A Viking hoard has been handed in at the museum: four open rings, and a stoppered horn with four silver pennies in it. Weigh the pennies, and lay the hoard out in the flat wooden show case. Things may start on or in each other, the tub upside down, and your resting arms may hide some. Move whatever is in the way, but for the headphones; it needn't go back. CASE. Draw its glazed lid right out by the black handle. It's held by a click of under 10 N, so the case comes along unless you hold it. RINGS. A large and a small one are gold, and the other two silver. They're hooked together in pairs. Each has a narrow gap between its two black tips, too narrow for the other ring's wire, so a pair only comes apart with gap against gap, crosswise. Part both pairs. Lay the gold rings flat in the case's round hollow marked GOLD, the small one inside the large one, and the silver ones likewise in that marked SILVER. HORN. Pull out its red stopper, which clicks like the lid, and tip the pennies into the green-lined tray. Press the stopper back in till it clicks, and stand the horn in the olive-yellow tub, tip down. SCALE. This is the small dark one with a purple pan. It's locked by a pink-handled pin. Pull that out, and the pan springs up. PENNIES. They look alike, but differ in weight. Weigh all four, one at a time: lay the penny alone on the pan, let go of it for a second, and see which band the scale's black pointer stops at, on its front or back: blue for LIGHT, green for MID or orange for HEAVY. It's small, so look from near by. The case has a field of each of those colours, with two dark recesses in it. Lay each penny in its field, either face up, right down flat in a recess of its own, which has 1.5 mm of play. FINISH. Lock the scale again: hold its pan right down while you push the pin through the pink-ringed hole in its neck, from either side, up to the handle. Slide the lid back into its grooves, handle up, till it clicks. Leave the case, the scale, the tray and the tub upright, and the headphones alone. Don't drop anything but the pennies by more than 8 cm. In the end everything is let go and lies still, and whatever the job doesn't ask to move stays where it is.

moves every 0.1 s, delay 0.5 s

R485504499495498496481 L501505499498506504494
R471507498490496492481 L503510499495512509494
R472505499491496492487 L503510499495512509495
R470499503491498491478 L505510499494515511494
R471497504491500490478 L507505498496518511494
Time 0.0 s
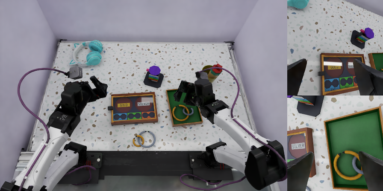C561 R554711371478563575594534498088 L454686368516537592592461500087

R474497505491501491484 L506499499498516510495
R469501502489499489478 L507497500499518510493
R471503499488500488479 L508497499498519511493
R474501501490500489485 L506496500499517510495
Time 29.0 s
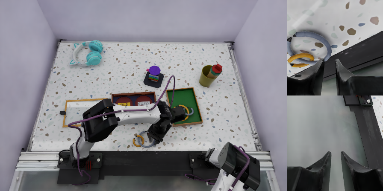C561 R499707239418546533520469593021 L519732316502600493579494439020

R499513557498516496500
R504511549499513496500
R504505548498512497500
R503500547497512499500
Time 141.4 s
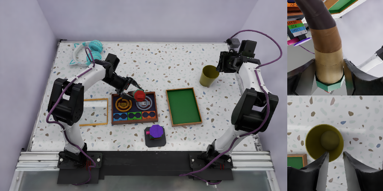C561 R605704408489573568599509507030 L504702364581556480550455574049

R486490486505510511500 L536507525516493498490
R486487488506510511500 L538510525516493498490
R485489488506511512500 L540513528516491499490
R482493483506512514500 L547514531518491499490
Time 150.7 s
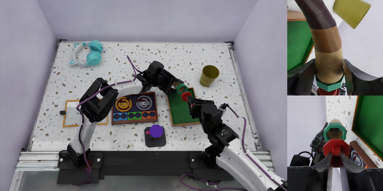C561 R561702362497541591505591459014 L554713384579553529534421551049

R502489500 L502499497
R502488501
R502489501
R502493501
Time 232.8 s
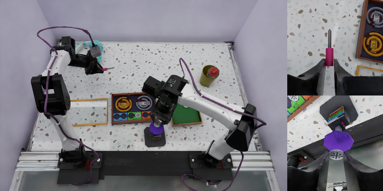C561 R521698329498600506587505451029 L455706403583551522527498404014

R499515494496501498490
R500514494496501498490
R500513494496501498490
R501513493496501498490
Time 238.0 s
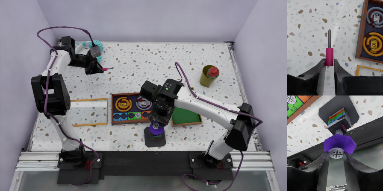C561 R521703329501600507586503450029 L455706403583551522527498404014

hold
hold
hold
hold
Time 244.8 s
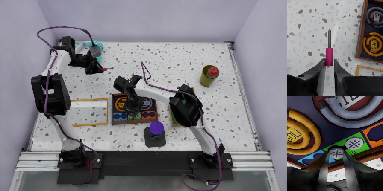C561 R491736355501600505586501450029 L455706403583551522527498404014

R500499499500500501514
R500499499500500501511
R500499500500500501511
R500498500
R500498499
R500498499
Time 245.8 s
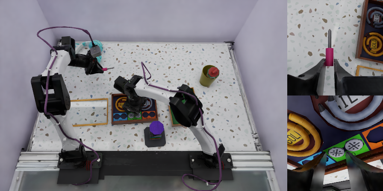C561 R491737355502600505586501449039 L455706403583551522527498404014

hold
hold
hold
hold
hold
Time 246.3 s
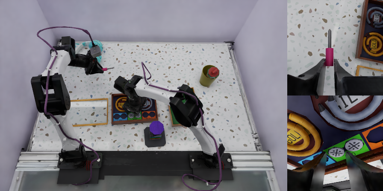C561 R491737355501600506586502449039 L455706403583551522527498404014

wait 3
R501484500
R503469500
R516466503501502500500
R527467508503505500500
R537474511504507499500
R545485511504508496500
R546494511504507495500
R546498512505507494500
R531499511505504496500
R528498514506504497505
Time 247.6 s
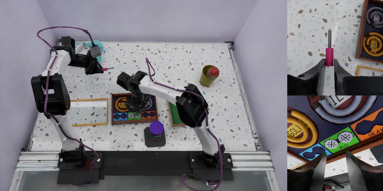C561 R496728356501600506585502447039 L455706403583551522527498404014

R530499516507504497505
R540500516507505496500
R530499515506504497500
R530499516507503497500
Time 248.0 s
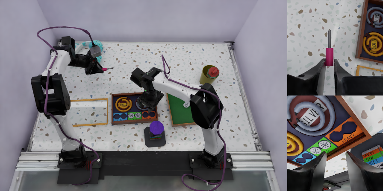C561 R510725357505600505580499440039 L455706403583551522527498404014

R531502516507503496500
R541505516506505495500
R531503515506504496500
R531504517507503496500
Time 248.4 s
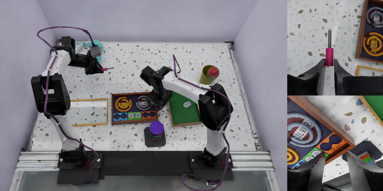C561 R521724359508599507575498434044 L455706403583551522527498404014

R532506516507503496500
R540509517507504495500
R532506517506503495500
R531505518507503495500
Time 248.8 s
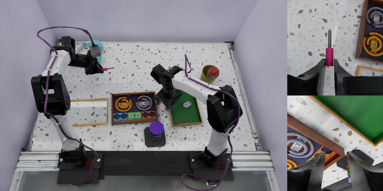C561 R534724361512599509570498428044 L455706403583551522527498404014

R530507517507502495500
R535509516506503495500
R534507516506503495500
R527505517506502495500
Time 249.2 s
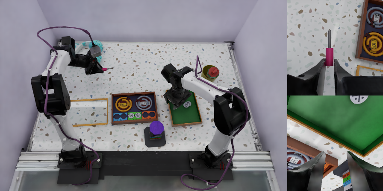C561 R545725363515598511565499424044 L455706403583551522527498404014

R521505515506500496500
R518505514505500496500
R515504512505500496500
R513503512504500496500
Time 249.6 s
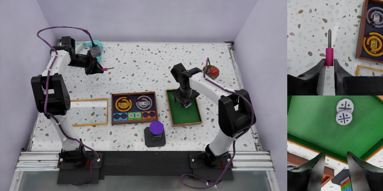C561 R555727366518598513560499420044 L455706403583551522527498404014

R512503511504500496500
R512503511504500496500
R513503510504500496500
R512503510504500496500
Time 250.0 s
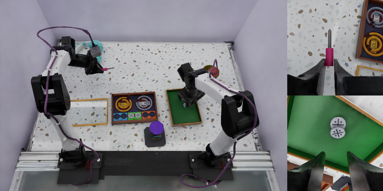C561 R561728367519597514558501418044 L455706403583551522527498404014

R509502510504499496500
R506502510503499496500
R504501509503499497500
R503501509503499497500
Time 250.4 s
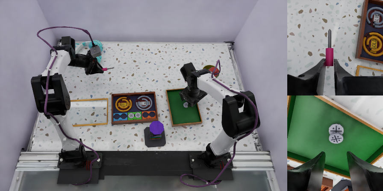C561 R564728368520597515557501418044 L455706403583551522527498404014

R503501509503499497500
R503501509503499497500
R503502507502499497500
R502502505
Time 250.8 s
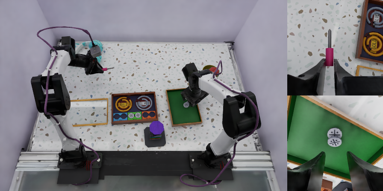C561 R566729369521597516556501417044 L455706403583551522527498404014

R501502503
R500502502
R499502501
R499502501
hold
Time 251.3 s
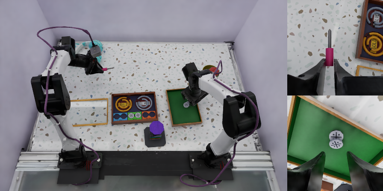C561 R566728370522596518557502418044 L455706403583551522527498404014

R499499501
R498498501
R498498502
R498498502
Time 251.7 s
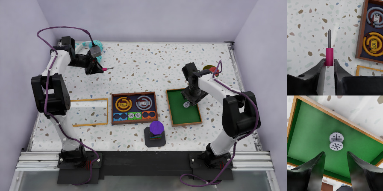C561 R567729370524595518557502418044 L455706403583551522527498404014

R499498501
hold
hold
hold
R498511498
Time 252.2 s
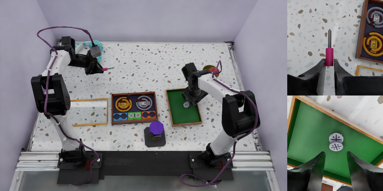C561 R567729370524595518557501418044 L455706403583551522527498404014

R496522497500499500500
R497522497
R499524495
R499520496
R499515497
R499513495
R499509494
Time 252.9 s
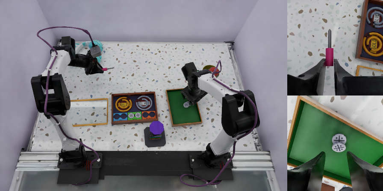C561 R567731372523595519557503418044 L455706403583551522527498404014

R500508493
R500508492
R501508492
R501507493
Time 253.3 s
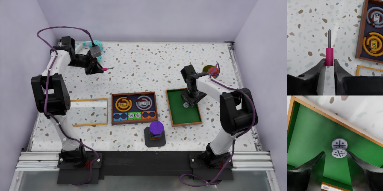C561 R566735372523595520557503418044 L455706403583551522527498404014

R500504497
R500502499500500500460
R500501500500500500460
R500500500500500500470
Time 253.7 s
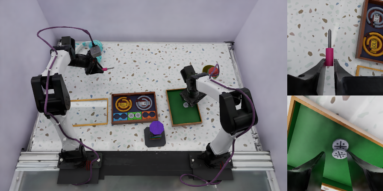C561 R566735372523595520557503418044 L455706403583551522527498404014

R500500500500500500473
R500500500500500500473
R500500500500500500473
R500492499
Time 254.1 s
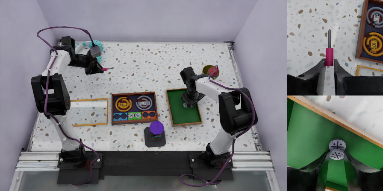C561 R566737371524595519557502418030 L455706403583551522527498404014

R500484499
R500477499
R500469499
R499470503
R499474504
R499481502
R500485502
R499485503
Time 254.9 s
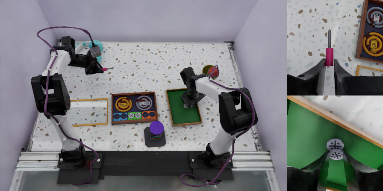C561 R567736369524596517557500418029 L455706403583551522527498404014

R499485505
R499487505503500501490
R499491503
R500497501
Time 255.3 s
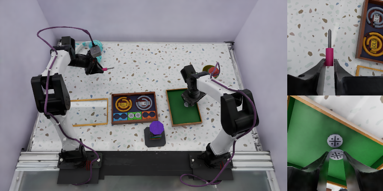C561 R567733369524596517557500418029 L455706403583551522527498404014

hold
hold
hold
hold
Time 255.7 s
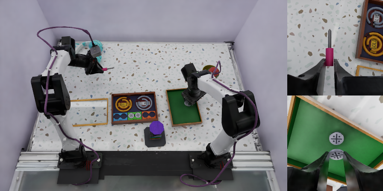C561 R566730370524595518557501418029 L455706403583551522527498404014

R493488494499498500490
R486476487498496501490
R477459478497494502490
R473447471496493503490
R470444463494493504490
R468448456492493505490
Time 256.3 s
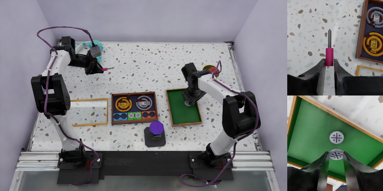C561 R566729370524595519557502418029 L455706403583551522527498404014

R469463452490493504490
R471474451488493504490
R472481454489494503490
R481489466491497503490
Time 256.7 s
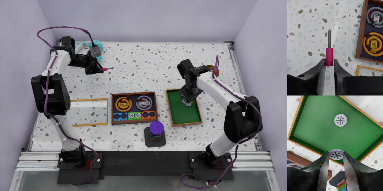C561 R560718368522595521563503422029 L455706403583551522527498404014

R479493468492496504490
R476496467492495504490
R469495463492493505490
R474495470493494505490
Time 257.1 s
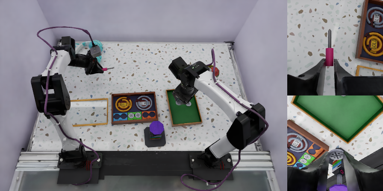C561 R548702357515597520572503430029 L455706403583551522527498404014

R474497471493495505490
R473500470492494505490
R468501465491491506490
R473502471492493505490
